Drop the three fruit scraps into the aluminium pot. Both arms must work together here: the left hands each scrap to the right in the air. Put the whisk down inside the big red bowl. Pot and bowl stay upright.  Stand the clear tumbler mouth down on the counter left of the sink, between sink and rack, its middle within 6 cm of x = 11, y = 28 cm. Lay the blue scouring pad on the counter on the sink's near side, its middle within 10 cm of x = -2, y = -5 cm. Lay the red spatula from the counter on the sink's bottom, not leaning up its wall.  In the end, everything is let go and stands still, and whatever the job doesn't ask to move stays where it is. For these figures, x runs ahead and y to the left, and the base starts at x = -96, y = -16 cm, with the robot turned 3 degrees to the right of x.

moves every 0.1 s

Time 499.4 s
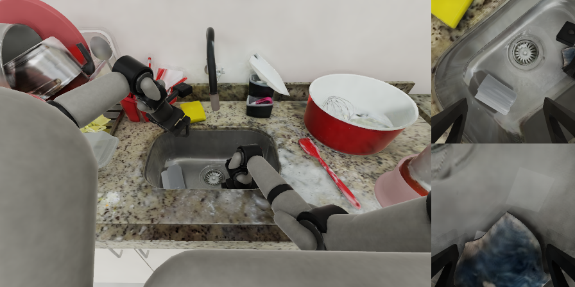C546 R521679350499600504596500530086e548594285 L471614373526592530578499438074e427552287

R500507503
R500502504501500499495e493498501
R500499505501500500495e494500499
R498499501500500501495
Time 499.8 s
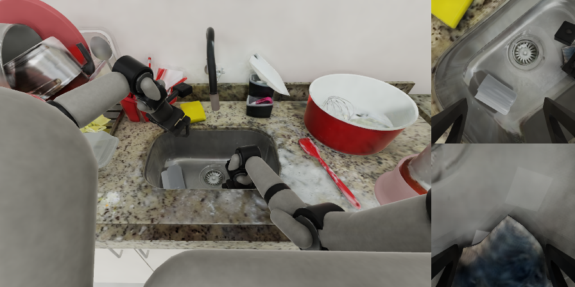C546 R522680351500600504596499530084e546594286 L471614373526592530578499438074e427552287

R498499500500500501495
R500498501501500500495
R500498501501500500495
R500499501500500500495
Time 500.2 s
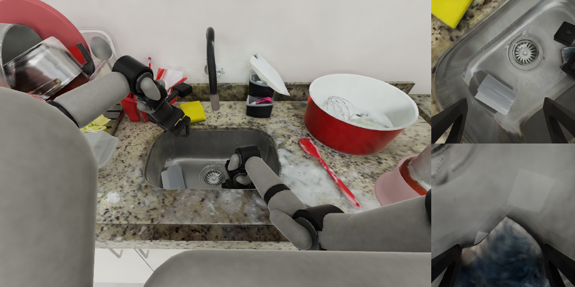C546 R521680351498600505596500529080e546594286 L471614373526592530578499438074e427552287

R501499500500500499495
R501499501500500500495
R500499501500500500495
R500499501500500500495
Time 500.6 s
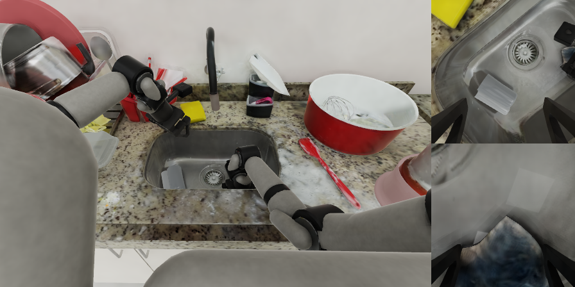C546 R521680351499600505596500529078e546594285 L471614373526592530578499438074e427552287

R500493501500498501508
R499488502501497502500
R499479506502495505500
R498474507502493506500
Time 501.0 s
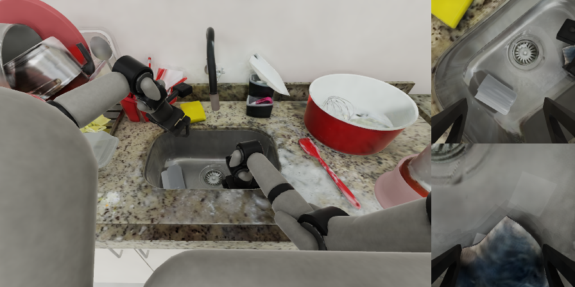C546 R520674352494600505594504535078e549595285 L471614373526592530578499438074e427552287

R501478505502494504500
R502481507503496503500
R500489504501497502500
R500495502
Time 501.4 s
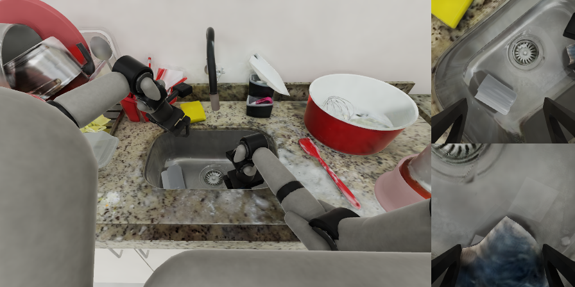C546 R520669354490599507592506539078e554596284 L471614373526592530578499438074e427552287

R500497502
hold
hold
hold
hold
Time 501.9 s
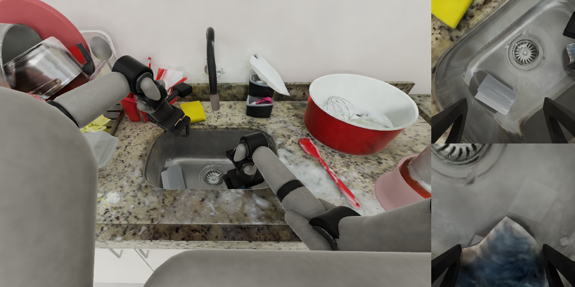C546 R520669354490599507591506540078e555595285 L471614373526592530578499438074e427552287

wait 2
R501492502501497501500
R503484504502494502500
R508471510505489502500
R511461515507486503500
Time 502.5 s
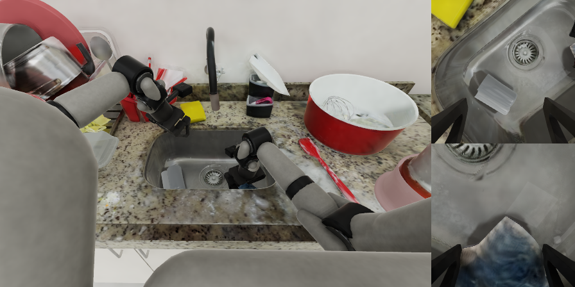C546 R521664354487599507587508548078e560594285 L471614373526592530578499438074e427552287

R514457517507484503500
R517457517507483502500
R516456517508483502500
R514454518509483503500
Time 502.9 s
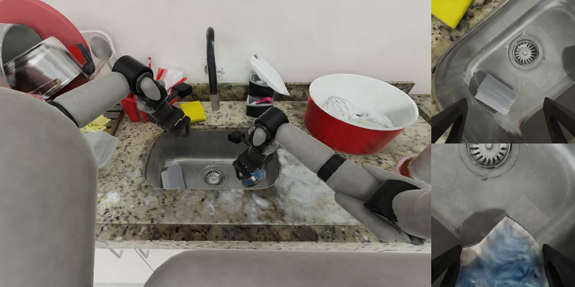C546 R526646359479597511571507570078e578581291 L471614373526592530578499438074e427552287

R512454517508482504500e539449514
R512455515507482503500e535445512
R511457506507483501500
R505461495506483499500
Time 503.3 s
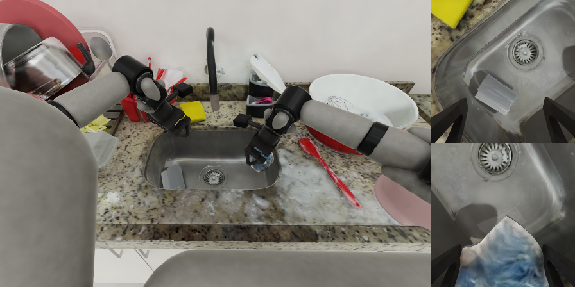C546 R530631361474596513551503586078e591564294 L471614373526592530578499438074e427552287

R495474479503485498500
R492483473502488497500
R490489469500491496500
R491493468499493495500
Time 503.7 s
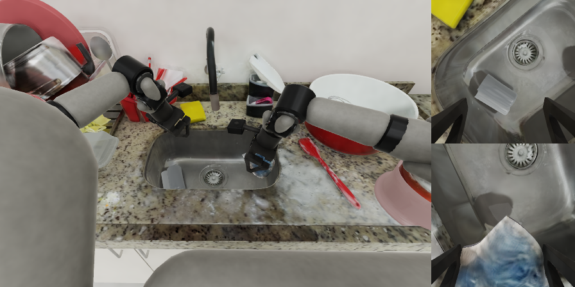C546 R527626349476597508537501593078e595557293 L471614373526592530578499438074e427552287

R489494469500494495500
R488494469500493496500
R488495468500493496500e498493502
R488494469500493496500e496493503
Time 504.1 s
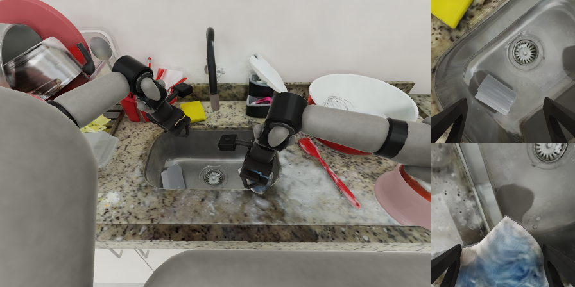C546 R523625336483598504529501596078e595556293 L471614373526592530578499438074e427552287

R488493470500493495500
R487493472501494496500
R488495480500495499500
R491500485500496500500e496497503
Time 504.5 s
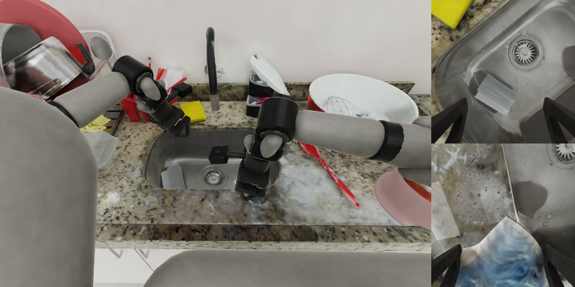C546 R520623326488599503522500598078e593556294 L471614373526592530578499438074e427552287

R493505484500497499500e495497503
R494502491
R494503498501498500500
R495507499
